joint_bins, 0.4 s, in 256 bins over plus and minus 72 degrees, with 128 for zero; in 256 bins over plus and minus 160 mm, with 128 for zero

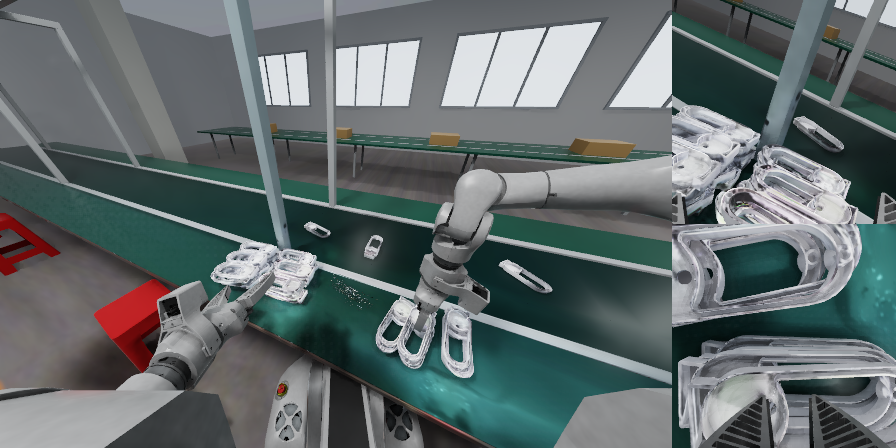R joints 30 -65 -113 -129 -57 72 37, 181 -214 78, -1 1 -100, -80 60 1, 26. L joints 141 -17 -10 -168 -17 31 -12, 215 256 207, 94 -2 -35, 10 -95 30, 119. Base. Camera -117 26 611, 84 0 -55, 0 -100 0

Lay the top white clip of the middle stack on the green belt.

134 130 119 128 124 124 124 14 128 128 128 128 128 128 128 252 128 128 128
